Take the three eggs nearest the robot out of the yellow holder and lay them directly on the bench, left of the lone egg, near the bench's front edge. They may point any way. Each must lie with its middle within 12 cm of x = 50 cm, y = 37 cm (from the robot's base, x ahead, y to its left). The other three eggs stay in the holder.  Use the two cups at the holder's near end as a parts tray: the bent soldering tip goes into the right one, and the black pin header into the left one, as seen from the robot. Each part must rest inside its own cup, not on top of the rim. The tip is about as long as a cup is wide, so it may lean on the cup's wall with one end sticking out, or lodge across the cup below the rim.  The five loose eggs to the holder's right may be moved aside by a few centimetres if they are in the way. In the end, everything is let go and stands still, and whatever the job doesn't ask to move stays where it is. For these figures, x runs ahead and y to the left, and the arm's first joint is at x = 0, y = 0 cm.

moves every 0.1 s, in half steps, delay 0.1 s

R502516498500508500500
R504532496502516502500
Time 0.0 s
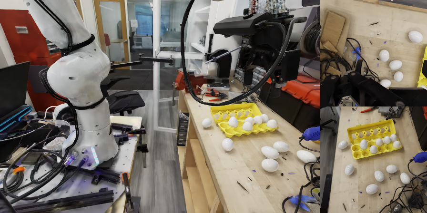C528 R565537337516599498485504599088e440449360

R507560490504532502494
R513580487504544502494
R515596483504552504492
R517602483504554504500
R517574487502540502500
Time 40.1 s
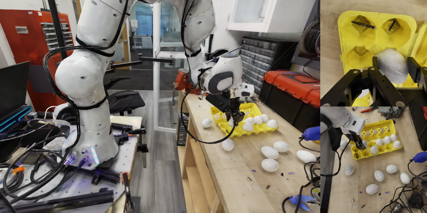C528 R595606410530595509471500596048e494469376

R478434493
R452412499497502510490
R425398507495502518490
R410406522495502520490
R406420534495502518490
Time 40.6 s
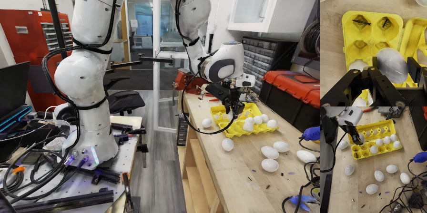C528 R589593412523597507471500596048e487463375

R405440540495502516490
R430468529497504512490
R443478540497504512490
R452480553497506514490
R453478569495506518490
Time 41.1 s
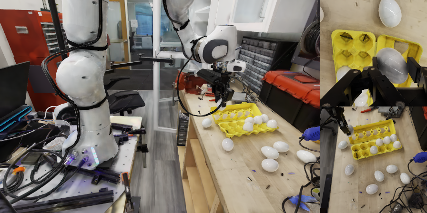C528 R575585419514599504470500595048e476457376

R474480586495506518490
R498482596495506518490
R518490599495506518490
R527504574497506514490
R539516577497506514490
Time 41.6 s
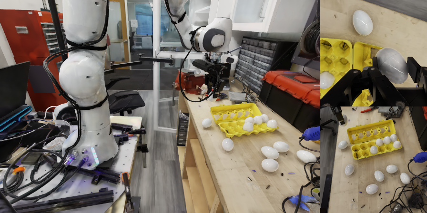C528 R570579434503600501470500596048e478459380

R545522581497506514490
R548522593497506516490
R543520579497506512490
R545526581497506512490
R547530585495506514490
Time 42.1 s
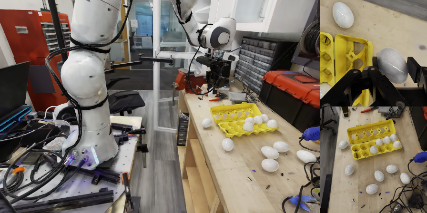C528 R574580447495600499471499596048e487466386

R550534593495506518490
R545532577495506512490
R542558563495508514490
R537582547495508516490
R535598540493508518490
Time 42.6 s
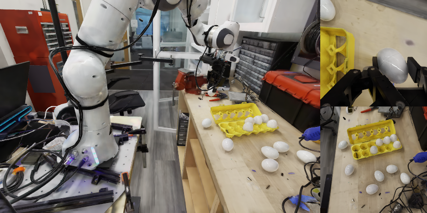C528 R577584458485599496471499596048e497477393

R534604532495506516490
R530600526495506512490
R525586520495506508490
R521570515496506506490
R519552511496506504490
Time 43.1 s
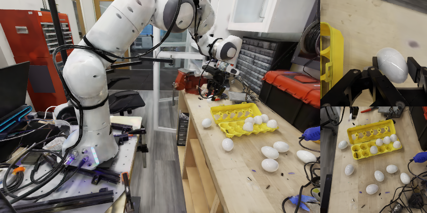C528 R579600461476597494473499596048e505490397

R517544509
R516538507
R514536505
R512536505
R512536505
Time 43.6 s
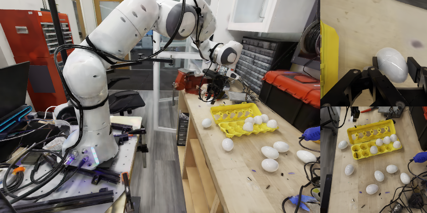C528 R579604461474596494473499596048e507494398

R512538505
R514536505
R516532505498504496516
R518526505498504494516
R520524507500504494516
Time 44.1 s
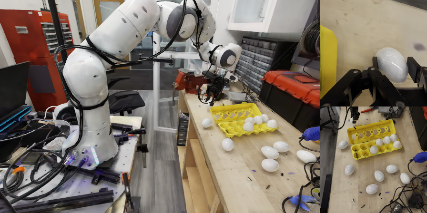C528 R578606460473596493473499596059e507495399

R520522507500504494510
R520522507500504494500
R518520507500504494500
R512516507
R508508505
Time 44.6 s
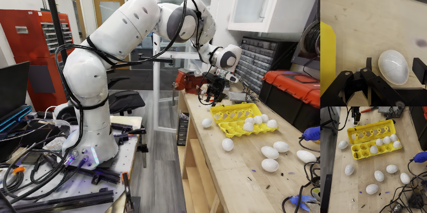C528 R580609461475597494474500597064e508496399

R504502502
hold
hold
hold
hold
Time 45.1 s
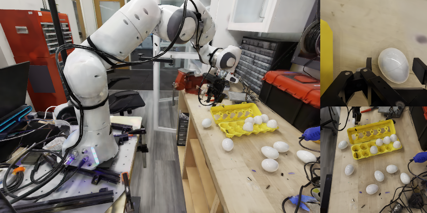C528 R581609461476597494475500597064e508497400

R496498498
R496498498
R496498498
R496498498
R496498498
R496498498
R496498498
R496498498
R496498498
R496498498
R496498498
R496498498
R496498498
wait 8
R498486498
R496470498
R492430495500500494500
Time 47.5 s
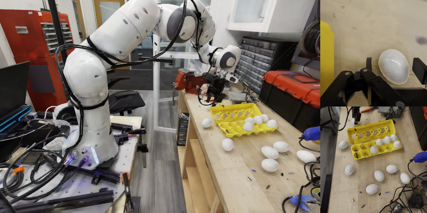C528 R581608461476597494475500597064e506494399

R488396493503500488500
R492366475503502478500
R497350460506502470500
R510386435506502470500
R520428413504502472500
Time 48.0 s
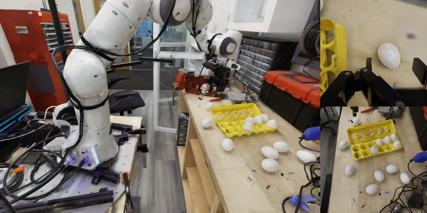C528 R582584458489599498476499597064e499480393

R531468400504502476500
R529496418501498482500
R535506422501496482500
R541506425501494480500
R547504419501494478500
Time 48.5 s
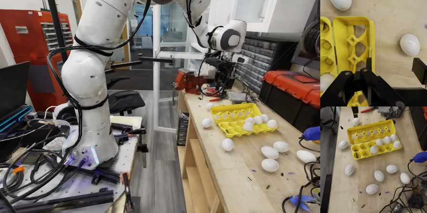C528 R588582442499600501479499598064e493470386

R541500431501494482500
R541502427499494482500
R543504427501494480500
R547510419501494478500
R541510433499494480500
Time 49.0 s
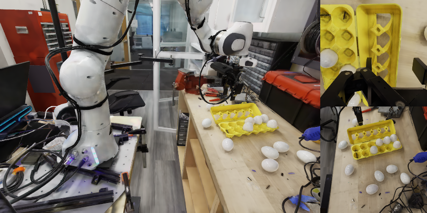C528 R594583430508600503480498598064e492468382

R539514428499494482500
R541516431499492480500
R545520423501492478500
R538518434499492482500
R539522432499494482500
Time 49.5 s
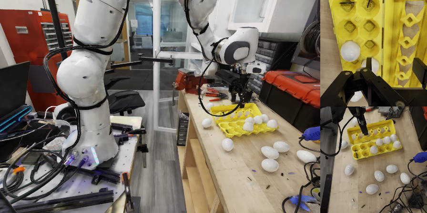C528 R601587416517598505481498598064e492467378

R540526435499494480500
R547532431501494478500
R540530442499492482500
R537546456501492484500
R534556474501492484500
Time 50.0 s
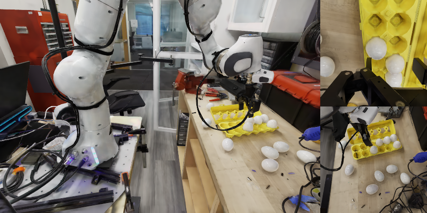C528 R605592403527596506481499598064e494468374

R533562486501494484500
R531562492501494486500
R528550496499494488500
R526540500499492490500
R522532501499492492500
